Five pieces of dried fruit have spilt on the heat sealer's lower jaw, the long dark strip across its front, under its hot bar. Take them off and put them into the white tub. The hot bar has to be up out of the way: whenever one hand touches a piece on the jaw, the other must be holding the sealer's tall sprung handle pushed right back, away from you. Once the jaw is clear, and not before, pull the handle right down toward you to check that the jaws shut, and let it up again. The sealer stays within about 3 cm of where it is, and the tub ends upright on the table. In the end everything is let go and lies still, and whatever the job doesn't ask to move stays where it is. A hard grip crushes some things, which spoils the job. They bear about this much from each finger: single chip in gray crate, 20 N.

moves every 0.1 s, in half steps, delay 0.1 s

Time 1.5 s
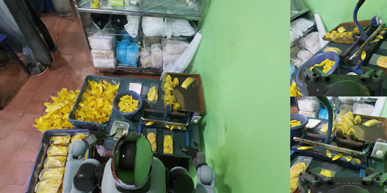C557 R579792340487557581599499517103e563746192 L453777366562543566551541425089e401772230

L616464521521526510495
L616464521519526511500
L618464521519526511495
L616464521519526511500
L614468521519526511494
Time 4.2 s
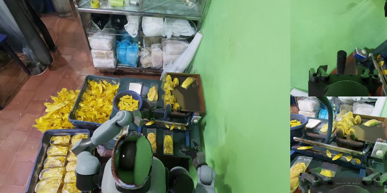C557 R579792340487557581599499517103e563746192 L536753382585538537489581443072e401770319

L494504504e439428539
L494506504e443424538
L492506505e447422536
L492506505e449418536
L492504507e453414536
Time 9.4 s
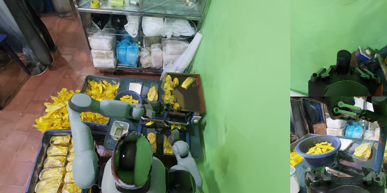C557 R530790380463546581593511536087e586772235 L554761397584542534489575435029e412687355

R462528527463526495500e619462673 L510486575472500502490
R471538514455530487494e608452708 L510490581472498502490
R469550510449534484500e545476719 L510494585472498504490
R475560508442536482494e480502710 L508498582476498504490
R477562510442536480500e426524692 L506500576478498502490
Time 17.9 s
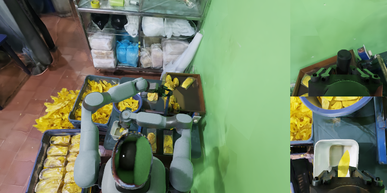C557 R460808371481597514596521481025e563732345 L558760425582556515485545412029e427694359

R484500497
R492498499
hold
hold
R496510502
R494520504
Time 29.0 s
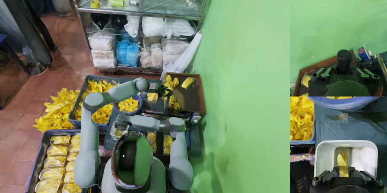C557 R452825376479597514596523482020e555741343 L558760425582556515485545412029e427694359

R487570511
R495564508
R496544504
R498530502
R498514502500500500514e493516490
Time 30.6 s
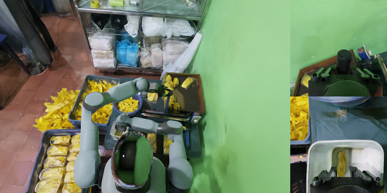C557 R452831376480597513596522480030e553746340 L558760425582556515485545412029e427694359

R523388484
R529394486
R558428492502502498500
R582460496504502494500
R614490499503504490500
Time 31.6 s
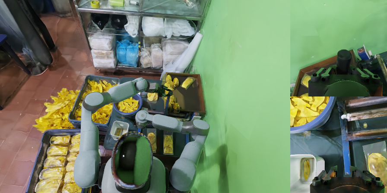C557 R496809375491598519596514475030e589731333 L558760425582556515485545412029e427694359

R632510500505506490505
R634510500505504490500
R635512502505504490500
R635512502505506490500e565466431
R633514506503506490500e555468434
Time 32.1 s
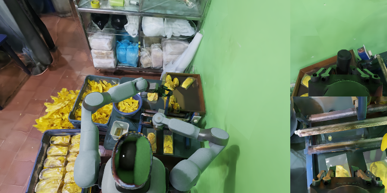C557 R528811376500597524596507472035e608725318 L558760425582556515485545412029e427694359

R633514512503506488500
R622514517505506490500
R608514516503506492500
R575512510502504494500
R551510506
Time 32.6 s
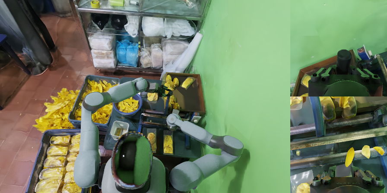C557 R561814380511595529594499467035e619719302 L558760425582556515485545412029e427694359

R520508500
R510504497
R500504498
R500504498
R500504498
R500504496
R500502498
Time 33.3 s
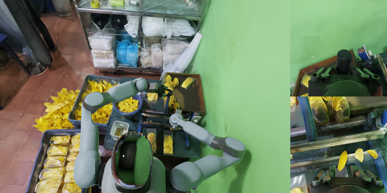C557 R565815380512595529594499467035e620718300 L558760425582556515485545412029e427694359

hold
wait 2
R502508502
R502516504
R506534506
R507548510500502500500
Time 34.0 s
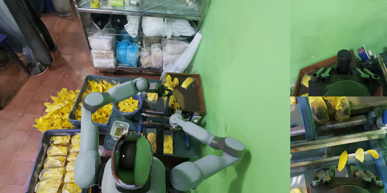C557 R565817381511595529594499467035e620719300 L558760425582556515485545412029e427694359

R511554509
R511554509
R511540507
R506528504
R505522508
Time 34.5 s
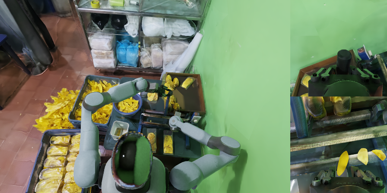C557 R567828383511595529594499466035e618723303 L558760425582556515485545412029e427694359

R505526508
R507522508
R504516504e494518500
R504510502498502500495e496514498
R504510496498502500495
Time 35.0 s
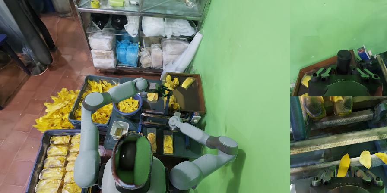C557 R567832386512595529594499466035e617725304 L558760425582556515485545412029e427694359

R504508494498502500490
R501508492498500500490
R499508490498500500490
R499508490498500500490
R497508492498500500490
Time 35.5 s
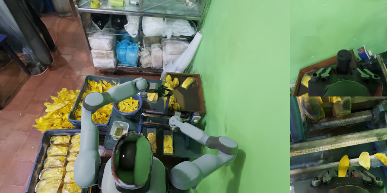C557 R568832386512595530594499466022e617726303 L558760425582556515485545412029e427694359

R497508492498500500490
R497508492498500500495
R497508492498500500495
R495496490498500500495
R495486486498500500505
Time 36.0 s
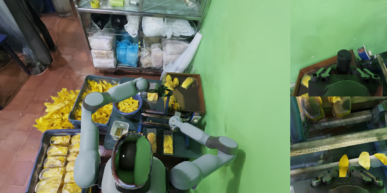C557 R568832386512595530594499465020e617726303 L558760425582556515485545412029e427694359

R492456475
R492428471
R489444487
R492476501
R500494504
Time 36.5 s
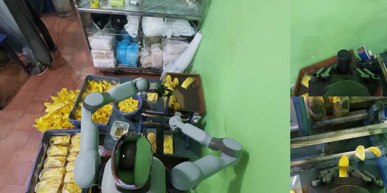C557 R566824380512595528594498466020e619722300 L558760425582556515485545412029e427694359

R500494504
R500494504
R502496504
R500496504
R500496504
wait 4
R488492497498500502500
R473484494
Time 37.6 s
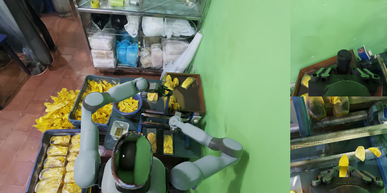C557 R566823380512595528594498465020e619722301 L558760425582556515485545412029e427694359

R441468492498496504500
R413456487496494506500
R387448487497492508500
R373448486497492510500
R363462486497492512500
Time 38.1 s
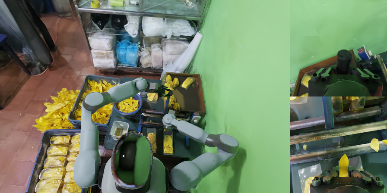C557 R547814377507597525595502468020e614723308 L558760425582556515485545412029e427694359

R361476490497492512500
R361488492495492510500
R363492496495494510500
R363494498495494510500
R363496498495494510500
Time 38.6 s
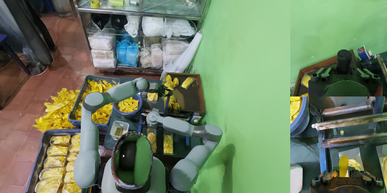C557 R515809374497598522596509473020e601728324 L558760425582556515485545412029e427694359

R363496498495494510500
R365496496495494510500
R363496496495494510500e403510549
R365496496495496510500e401508544
R380508501495496508500
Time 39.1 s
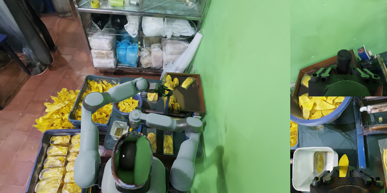C557 R479807373486598516596518478020e578733339 L558760425582556515485545412029e427694359

R388522502495494508500
R422554508496498504500
R453580510
R477602510
R481604511
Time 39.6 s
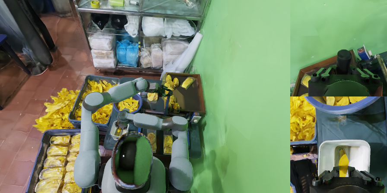C557 R455815374479597513595523480020e558738344 L558760425582556515485545412029e427694359

R487596511
R489588509e470546480
R488572507e475540482
R490562503
R494540506
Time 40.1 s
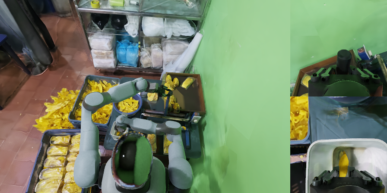C557 R450837377480597513595523480020e550748340 L558760425582556515485545412029e427694359

R498530502
R498512500500498500514
R500506498500498500511
R500502498500500500508
hold
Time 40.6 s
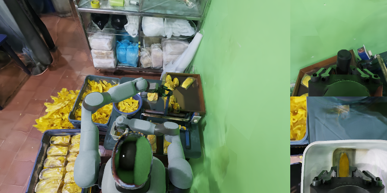C557 R449842378479597513595523480029e548750339 L558760425582556515485545412029e427694359

hold
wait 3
R504490498
R506476496
R510444493
R511418491
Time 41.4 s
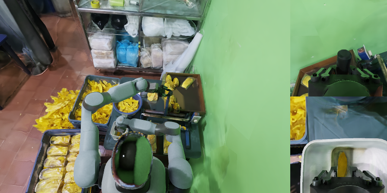C557 R450839377480597513595522480030e550749339 L558760425582556515485545412029e427694359

R515396491
R517386487
R523386486
R527392486
R560428493504498498500
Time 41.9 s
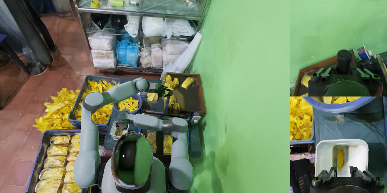C557 R456817374480597512595522479030e558741342 L558760425582556515485545412029e427694359

R586460499506498496500
R616490499505500492500
R626500498505500492500
R632504500505498492500
R634506500505498492500e603464452
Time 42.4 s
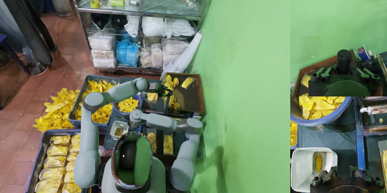C557 R480808374485598516596518480030e578735338 L558760425582556515485545412029e427694359

R632504500505500492505e596462447
R632504500505500492505
R632506500505500492505
R634508500505500490500
R632506500505500490500
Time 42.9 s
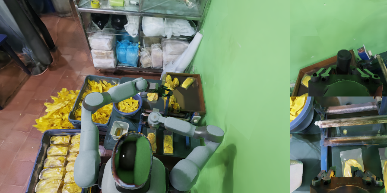C557 R519810374494597521598510480035e604726320 L558760425582556515485545412029e427694359

R633506502505500492500
R635506504505500492500
R637508504503500492500
R633512508503500492500
R635514514505502490500
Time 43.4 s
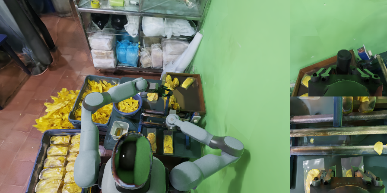C557 R553811376501596526598504482035e620719300 L558760425582556515485545412029e427694359

R623516515503502492505
R610514516504502494505e516494451
R577510512502502494500e510498469
R549506508
R519502507
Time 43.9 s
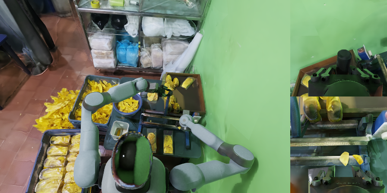C557 R579814379508595529598498481039e625716288 L558760425582556515485545412029e427694359

R512500503
hold
hold
R500506504
R500514506
R501534510
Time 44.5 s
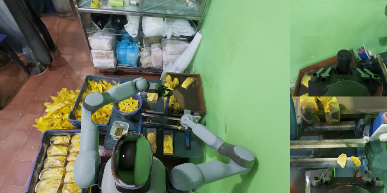C557 R581815380508595529598498481040e625716288 L558760425582556515485545412029e427694359

R503548512502500500500
R505556514
R505556512
R503542510
R504528506
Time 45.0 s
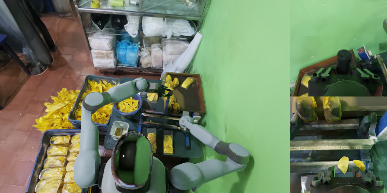C557 R581826384508595530598498481040e623719292 L558760425582556515485545412029e427694359

R502524506e495496516
R503528508e493496519
R503522508
R502514506
R500508502500500500495
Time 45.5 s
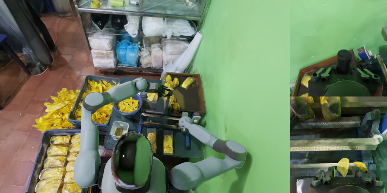C557 R582832385508595530598498481040e622720295 L558760425582556515485545412029e427694359

R500506500500500500495
R500504498500500500490
R500504496498500500490
R498506496498500500490
R500504496498500500490
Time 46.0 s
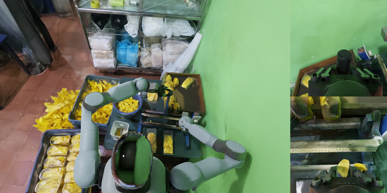C557 R582832386508595531598498481029e621720295 L558760425582556515485545412029e427694359

R500504496498500500490
R500504496498500500490
R502504496500500500495
R502504496500500500495
R499494492498500500495
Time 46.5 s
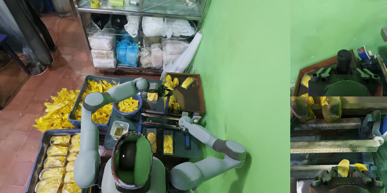C557 R582832386508595531598498481026e621720295 L558760425582556515485545412029e427694359

R499482490498500500505
R496452480
R492428473
R489446487
R488476501
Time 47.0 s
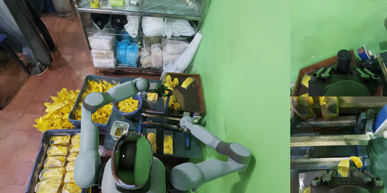C557 R582824381508595529598498481026e624717291 L558760425582556515485545412029e427694359

R496494504
R498494504
R498494504
R498494504
R498494504
R500496504
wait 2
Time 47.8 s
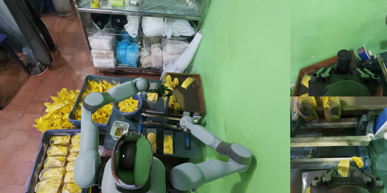C557 R581823381508595530598498481026e624716290 L558760425582556515485545412029e427694359

hold
R486492497
R473486494
R439470491498498504500
R413456487498498506500
R385448487499498508500
R370452482497498510500
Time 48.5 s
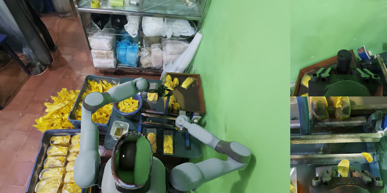C557 R569816378506596528598500480026e622716294 L558760425582556515485545412029e427694359

R361464488499496510500
R361476492499496508500
R359488493497498508500
R359492497497498508500e440542581
R361494496497498510500e432542579
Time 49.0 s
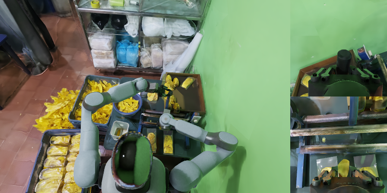C557 R534809376498596526598507481026e613721311 L558760425582556515485545412029e427694359

R361498494495498510500
R363496494495498508500
R361496496497500508500
R363496498497500508500
R363498496495500508500
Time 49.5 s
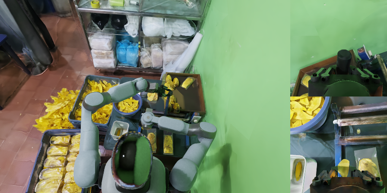C557 R498807375489597523597515482026e592730331 L558760425582556515485545412029e427694359

R365498498495500508500
R365498496495500508500e395506550
R376508499497500508500e403506539
R388518504496500506500
R424552508
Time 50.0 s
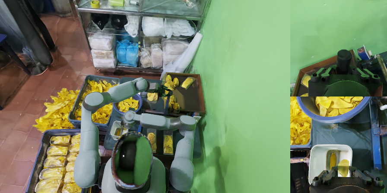C557 R464807374481596519596522483026e568734343 L558760425582556515485545412029e427694359

R451578514
R477600518
R481602517
R489598515
R489590513
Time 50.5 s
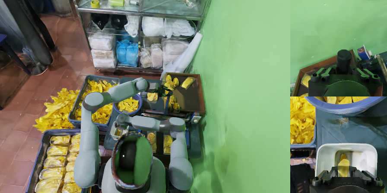C557 R452826378480596518596523482026e555742343 L558760425582556515485545412029e427694359

R491572511
R493560509
R494542506e485528485
R498528502e491526487
R498512498500500500514
